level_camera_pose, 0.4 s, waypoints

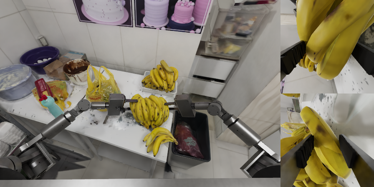R 187 748 545, -79 50 35, 46 86 -21, 42. L -41 699 522, 93 28 22, -27 96 -7, 73. Base. Camera 807, 0 75 66, 100 0 0
R547687386421550535546586479042 L490675381593528522473596493073 B500500500

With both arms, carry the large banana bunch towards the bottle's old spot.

R547690386421550535546586480041 L490678381594527522474596494071
